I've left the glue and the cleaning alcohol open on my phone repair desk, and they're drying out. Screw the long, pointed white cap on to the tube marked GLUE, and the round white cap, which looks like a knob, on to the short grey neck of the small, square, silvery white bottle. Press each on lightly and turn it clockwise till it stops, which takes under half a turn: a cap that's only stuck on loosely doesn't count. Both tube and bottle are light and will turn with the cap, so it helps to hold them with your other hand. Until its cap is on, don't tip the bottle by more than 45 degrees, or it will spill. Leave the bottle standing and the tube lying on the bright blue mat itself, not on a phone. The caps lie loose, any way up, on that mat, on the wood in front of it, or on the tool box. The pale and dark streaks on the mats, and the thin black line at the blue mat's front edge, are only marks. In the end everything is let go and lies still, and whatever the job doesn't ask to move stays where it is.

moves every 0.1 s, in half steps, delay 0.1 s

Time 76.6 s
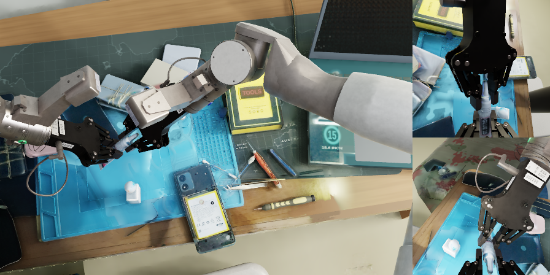C571 R461708322426560469454489588018e576645302 L458713320571571499523475406015e385634249

R500502498467526485500
R500502498469526485500
R498502498469526487500
R498502498469526487500e504516498
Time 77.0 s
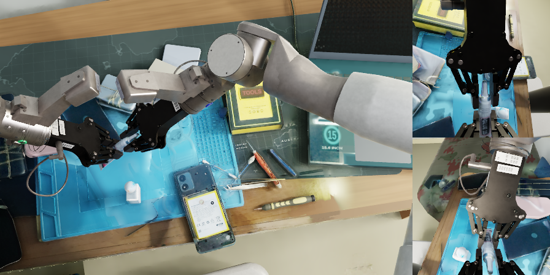C571 R461708321427560469469512594018e576646302 L459712319571571498523475406015e385634249

R498500500469526487500
R498500500467526487500
R498500500467526487500
R498500500469526487500
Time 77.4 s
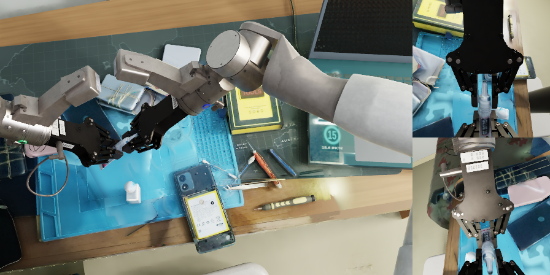C571 R461708321427560468494541591018e576648302 L459712319571571498523475406015e385634249

R498500502469526487500
R498500502469526487500
R498498502469526487500
R498498502469526487500
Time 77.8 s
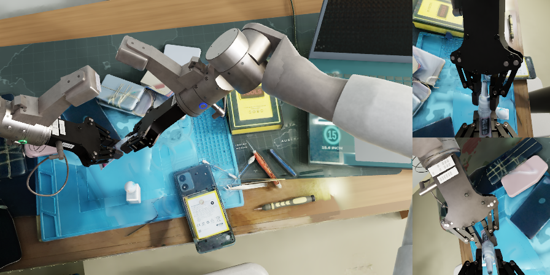C571 R461708321427560468516561578018e576649302 L459712319571571499523475406015e385634249

R498498504469526487500
R498500504469526485500
R498500504469526485500
R498500504485516493500
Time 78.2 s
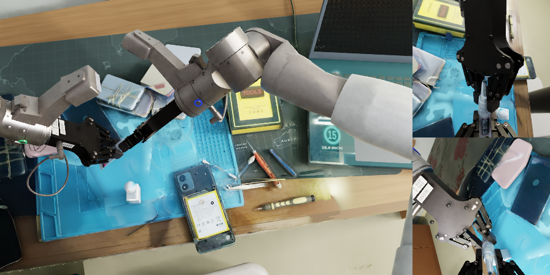C571 R461708321427560467534573559018e576650302 L459712320571571499523475406015e385634249

R498500504
hold
hold
hold
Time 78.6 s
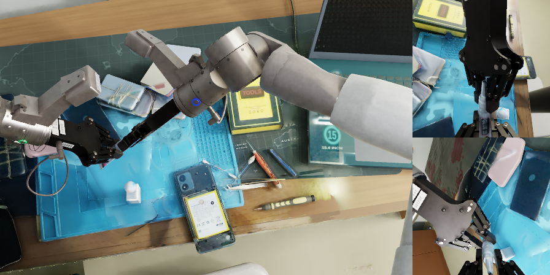C571 R461708321427561468538575555018e576650302 L459712320571571499523475406015e385634249

hold
R500500502488510495490
R500500502477520490490
R502500502473522490490
R502500502475522488490
R500500502487512493490
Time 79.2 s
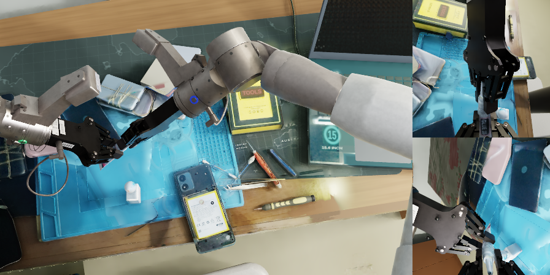C571 R461708321428561469551578535018e576653301 L459712320571571499523475406015e385634249

R500500500492506501490
Re502498500
Re500480504
Re499474506
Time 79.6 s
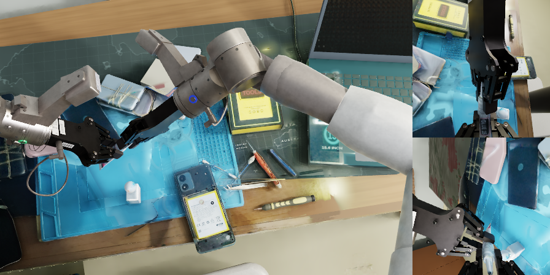C571 R460708321426559468551580532018e576661300 L459712320571571499523475406015e385634249

Re499474506
Re499474506
R502500502508492503490
R502500502517486508490
R500500502521484510490
R500500500521484508490
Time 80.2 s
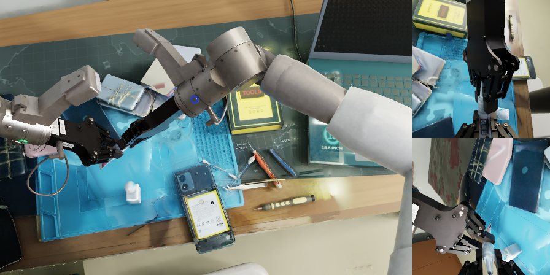C571 R461708321426559468545579542018e576662299 L459712320571571499523475406015e385634249

R504498502512492505490e504484502
R506494503e508470505
R508496505
R504496504
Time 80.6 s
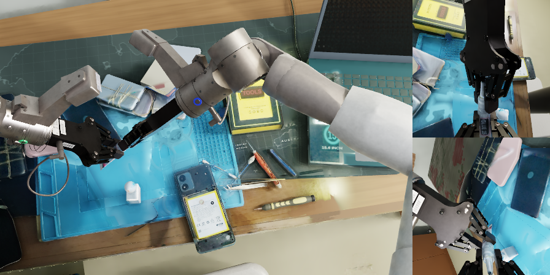C571 R461708321426559468540577549018e577661299 L459712319571570498522475406015e385634249

R502498504 L498504500
R502498504 L498504500
R502498504 L498504500
R502498504 L498502500
R502498504
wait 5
L498504500
R500500502500500498506
R498502500
R496504500
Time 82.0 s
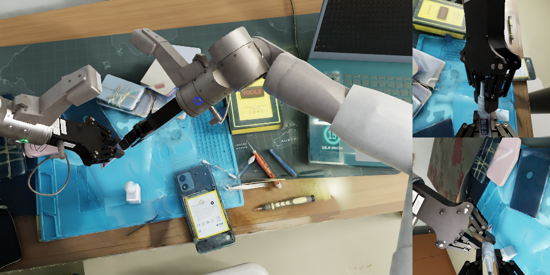C571 R461708321426559468541577549018e577660300 L459712320571570499522476406015e385634249

R494506499
R494506497e497478506
R492506497e497474506
R494506497
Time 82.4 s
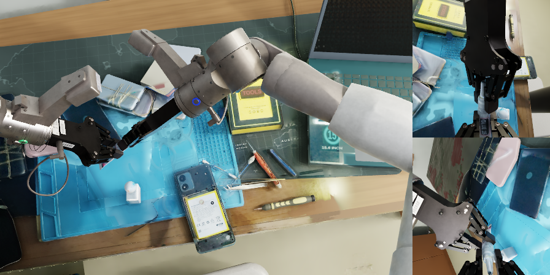C571 R461708321426560468541577549018e576659300 L459713320571571499523475406015e385634249

R494504497 L502496500
R494504497 L502496500
R494504496 L502496500
R496504496 L502496498
R496504496 L504496498
R496504496 L504498498
R496502498 L502498500
hold
L504496500
L504496500
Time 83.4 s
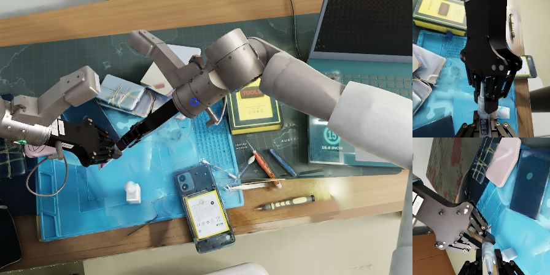C571 R460709321426560468541577549018e576657301 L458713320570571499523475406015e384634247

L504498500
L504498500
L502498500
hold
R498502498498502500500 L502498500512490503490
R498502498496504498500 L502498502523480508490
R499498494494504497500 L502494496527480510490
R501498494494504499500 L502494496529480511490
R500500496494504499500 L500494496529478511490
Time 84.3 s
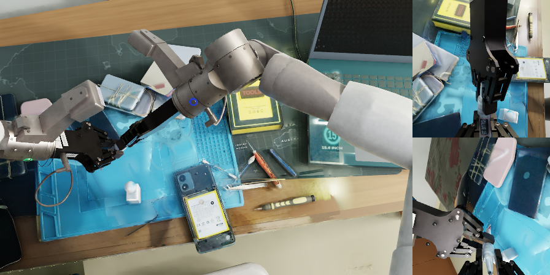C571 R460709321426560470544577546018e576656301 L458713321563574523539495408014e379633239

R500500496492504497500e498484504 L500496496527478510490
R500500496492504497500e498482504 L500498496527480510490
R500500496494504497500 L500498498527480512490
R498502496494502497500 L500500496527478512490
